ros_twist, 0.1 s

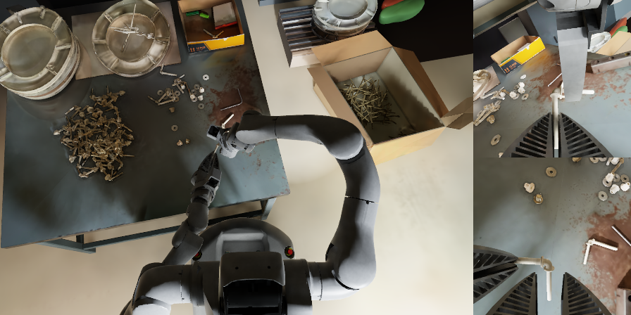R 513 73 142, 30 18 -94, 88 -44 19, 32. L 474 120 132, 88 -15 -45, -35 -84 -42, 6. Camera 4 30 1389, 34 0 -94, -2 -100 0

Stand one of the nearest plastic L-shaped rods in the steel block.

right_twist: {linear: {x: 0.003, y: 0.005, z: -0.024}, angular: {x: 0.00, y: 0.00, z: 0.00}}
right_gripper: {position: 0.034}
left_twist: {linear: {x: 0.000, y: 0.000, z: 0.000}, angular: {x: 0.00, y: 0.00, z: 0.00}}
left_gripper: {position: 0.000}
